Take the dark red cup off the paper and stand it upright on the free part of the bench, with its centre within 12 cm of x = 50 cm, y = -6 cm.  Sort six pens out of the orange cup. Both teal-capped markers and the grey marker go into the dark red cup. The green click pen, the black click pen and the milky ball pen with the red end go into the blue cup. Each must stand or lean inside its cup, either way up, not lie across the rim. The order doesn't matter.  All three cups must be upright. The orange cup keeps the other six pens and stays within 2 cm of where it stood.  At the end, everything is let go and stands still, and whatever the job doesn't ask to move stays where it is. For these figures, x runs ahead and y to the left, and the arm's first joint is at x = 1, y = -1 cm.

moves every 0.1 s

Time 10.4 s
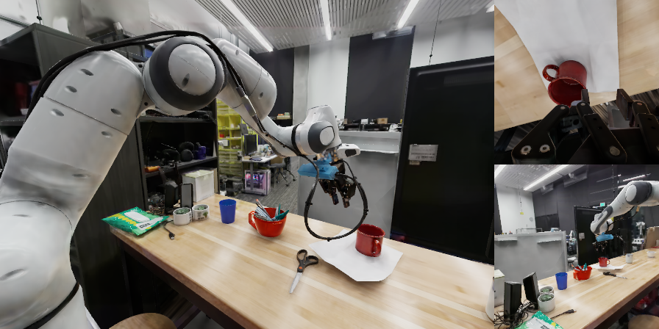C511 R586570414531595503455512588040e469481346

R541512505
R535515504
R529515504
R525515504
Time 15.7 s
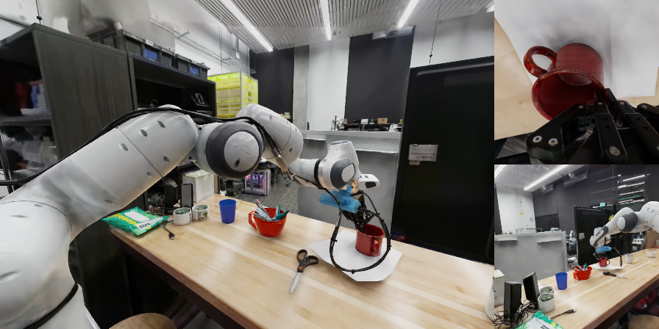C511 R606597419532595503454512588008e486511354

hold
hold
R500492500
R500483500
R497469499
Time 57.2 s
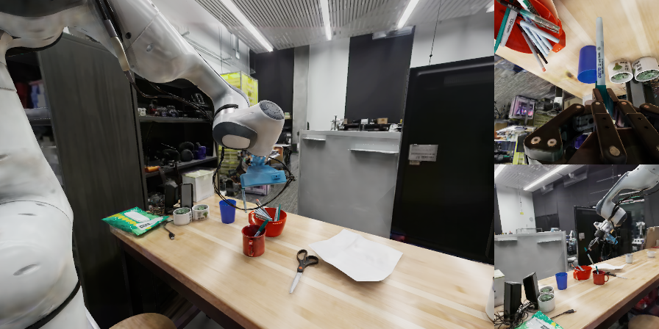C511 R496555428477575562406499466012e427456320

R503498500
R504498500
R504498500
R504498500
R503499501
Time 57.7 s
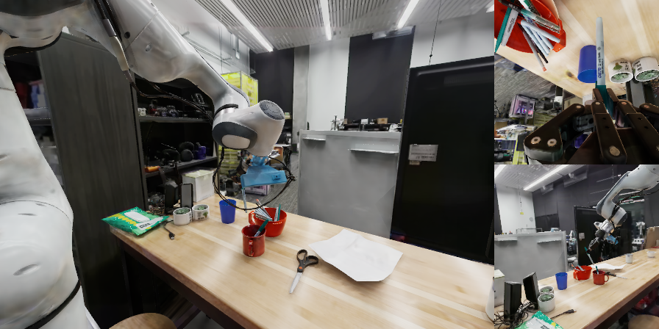C511 R496555428477575562406499466012e427456320

R502499501
R501500502
R501500502
R502500502
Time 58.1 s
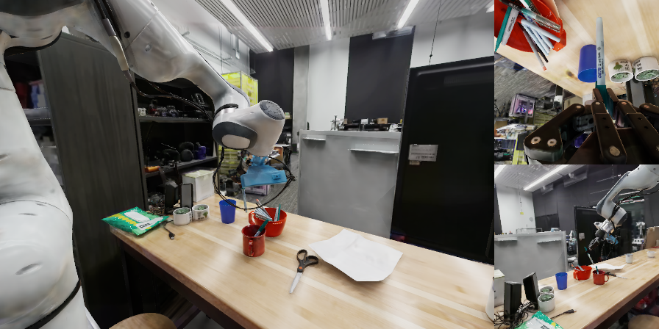C511 R496555428477574563406500466012e427456319

R502500501
R502500501
R502500501
R502500501
R502500501
R502500501
hold
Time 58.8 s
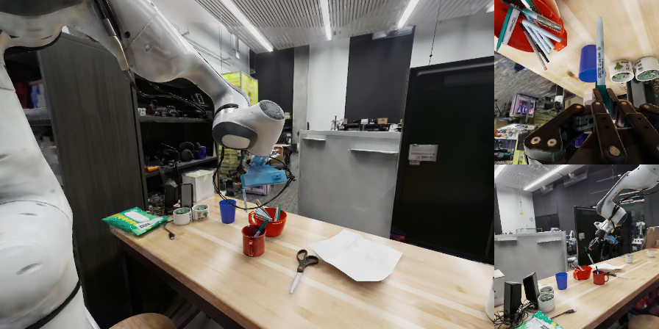C511 R496555428477575563406500466012e427456319

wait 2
R501506499
R502511496
R504525490
R505538485
R504536486
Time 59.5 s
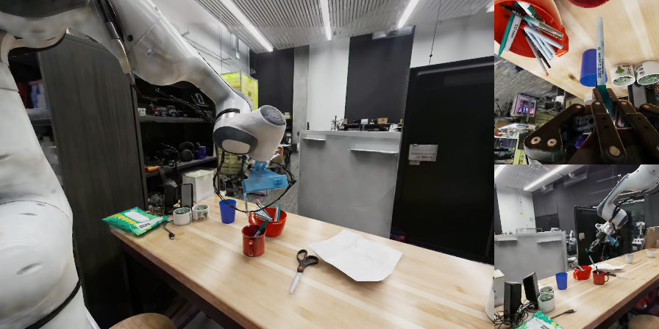C511 R497559426478574563406501466012e429457320

R505540484
R506542484
R505537485
R505539484
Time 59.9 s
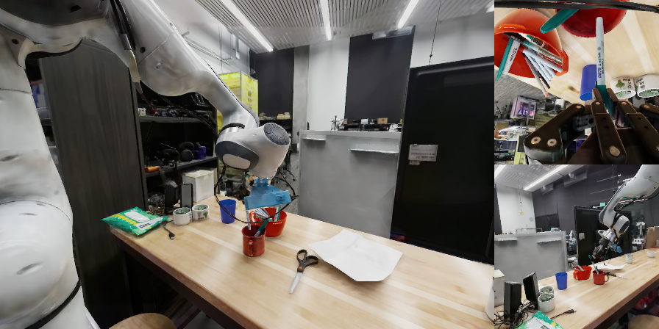C511 R499570422478574563406500466012e433457323

R505539483
R505536484
R505534485
R504527488
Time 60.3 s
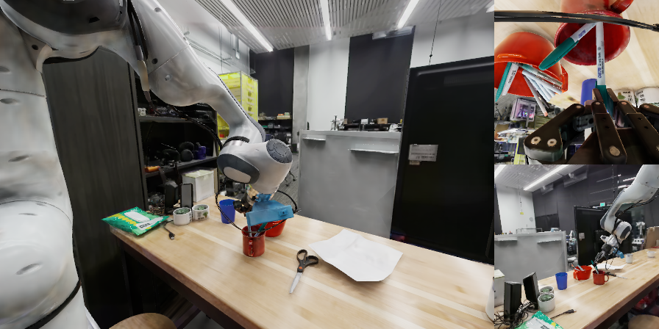C511 R500580418478575563406500466012e437459326

R503521490
R502515492
R502511494
R501507495500500500516
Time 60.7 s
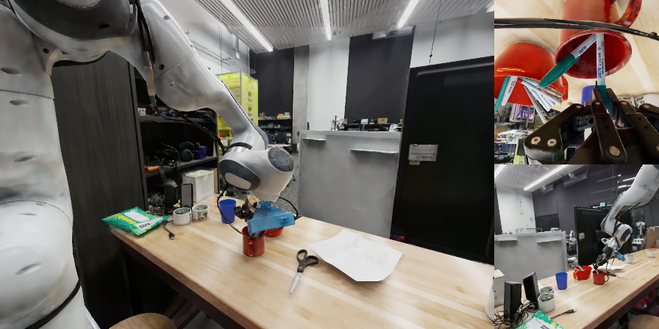C511 R501583417478575563406500466012e439459328

R501505495500500500516
R501504496500500501516
R501504496500500501507
R500504496
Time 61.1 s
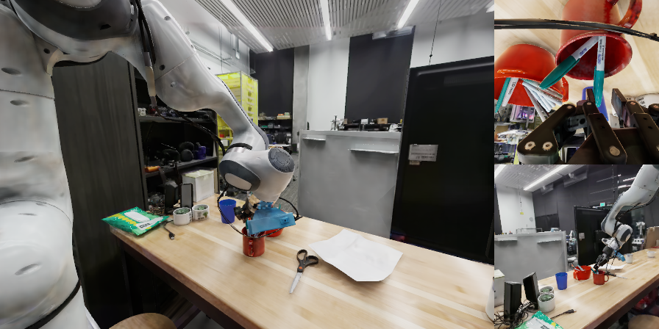C511 R501584416478575563406500466028e439459328

R500504496
R499503498
R498501499
R497499501
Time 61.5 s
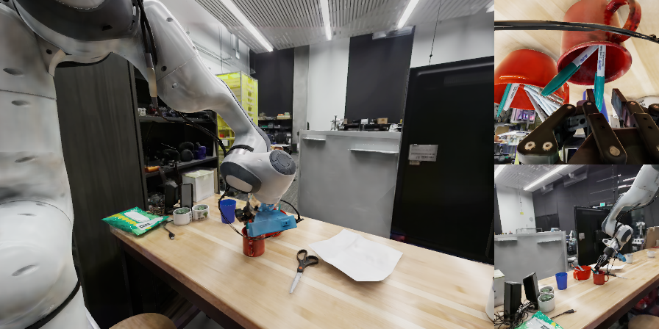C511 R502585415478575562406500466028e440460328

R497498502
R497498501
R499489501
R501480501
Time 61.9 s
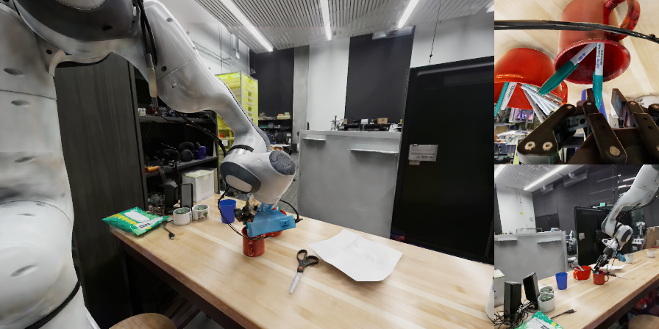C511 R501585416477575563406500466028e440460328

R508474508496502501500
R515469515492503502500
R522476525487506503500
R528484532484507504500
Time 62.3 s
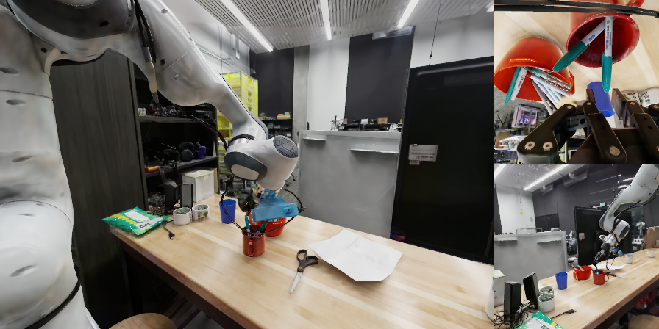C511 R505577420478578559405496469028e439459328

R528494533484508504500
R532502536483508505500
R535507538483509505500
R536507538483509504500
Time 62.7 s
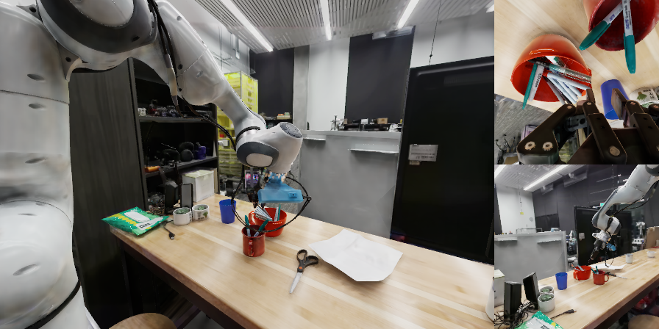C511 R511575427478584550404490476028e443461332

R538507541482510504500
R539506542482510503500
R538505541482510503500
R540504541482511502500
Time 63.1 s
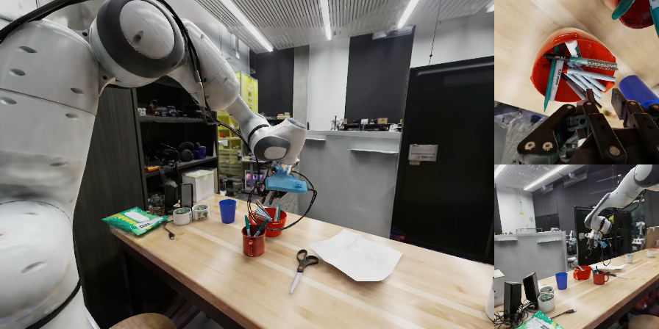C511 R521576438478590537403482487028e453469342

R541505540481511501500
R540505538482511500500
R532505530486508499500
R529505527487507498500
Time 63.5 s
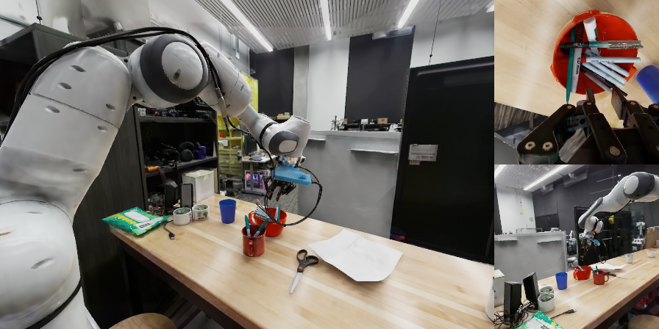C511 R529576447478594527402478497028e460477351

R525504522488507498500
R524502520489507498500
R521501519490506497500
R519502517490505497500
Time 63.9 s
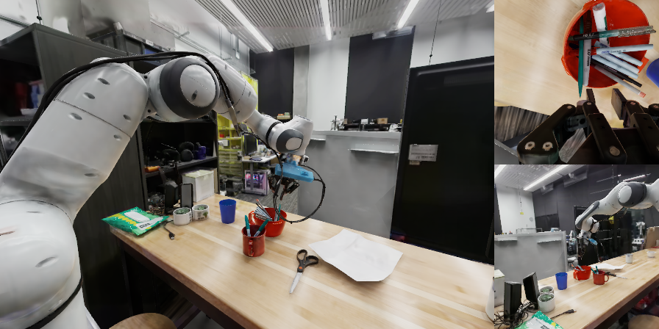C511 R533576452478595522403477503028e464483356

R517502515491504497500
R513502511492504496500
R513502510493504496500
R512502510493504496500
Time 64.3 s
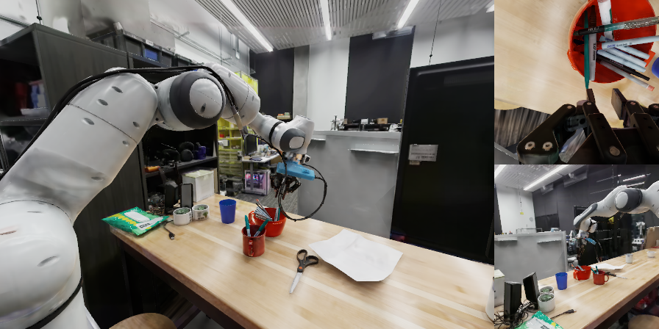C511 R535577454478596519403477506028e466488359

R512501510492504496500
R512501509492504496500
R510502508493503496500
R508502506494502496500
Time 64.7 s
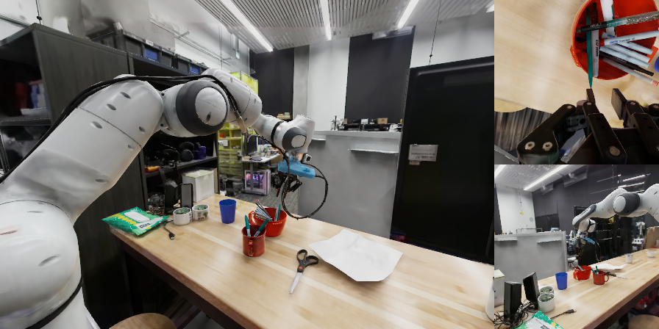C511 R537577456478596517403476508028e467491361

R507502504495502495500
R506501503495502495500
R505500503495502495500
R503500503496502496500
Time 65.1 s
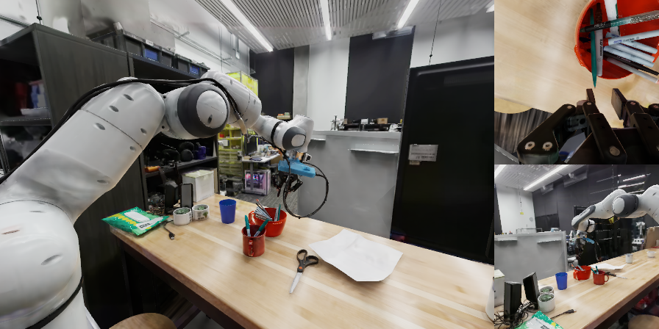C511 R538577456481597514403479509028e467493363

R501501503498501498500
hold
R502501499
R502500497
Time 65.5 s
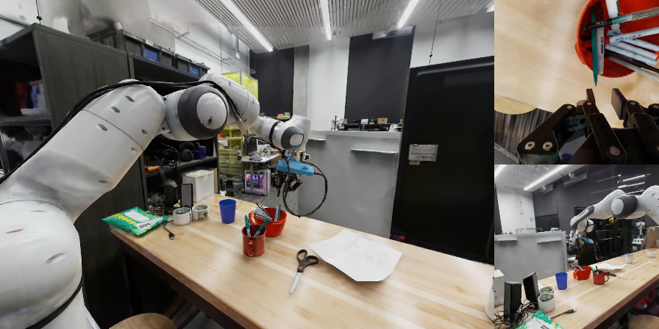C511 R538577457482598513402481510028e467494364

R501499498
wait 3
R498502500
R498505499
R497509499500501501500
R496513498
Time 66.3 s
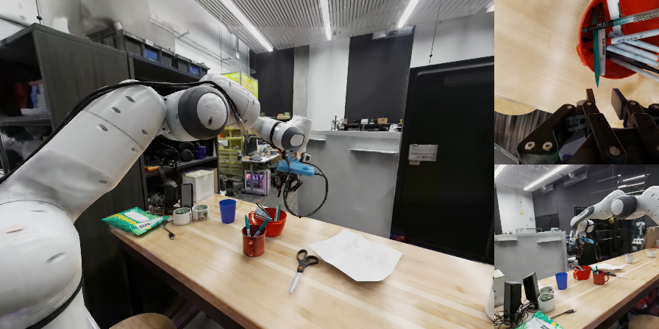C511 R539578457482598513402481511028e467494364

R496516498
R496517499
R496516501
R497515503
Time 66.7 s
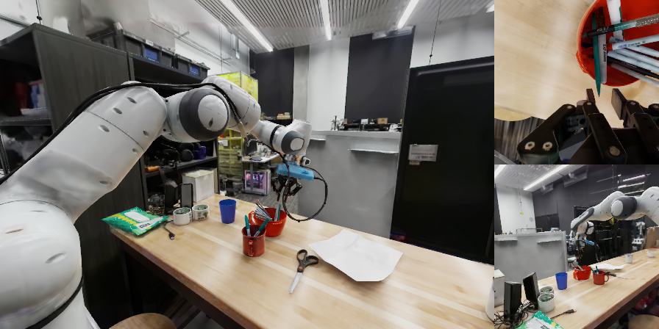C511 R538581456481598511403480511028e467495364

R497514504
R497513504
R497512504
R497511505
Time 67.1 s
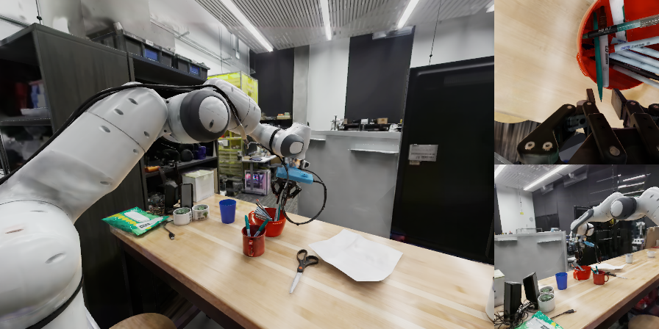C511 R537585456481598511403480512028e467495365

R497510505
R497510505
R497509504
R498508504
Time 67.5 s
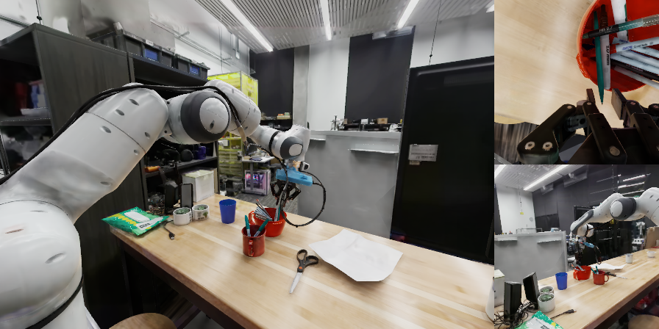C511 R537587456481597511403479512028e468496365

R498507504
R498506504
R498506504
R498505504
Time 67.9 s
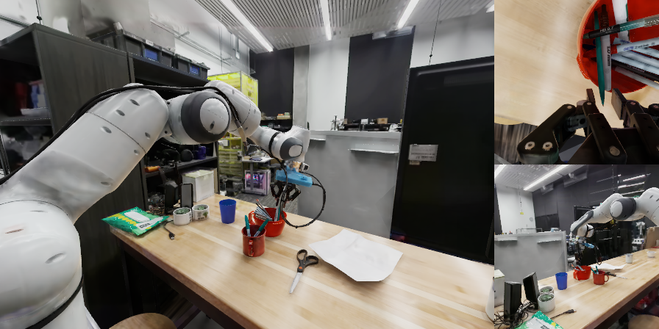C511 R537588456481597511403479512028e468496365

R498504504
R498504504
R498504504
R498503503
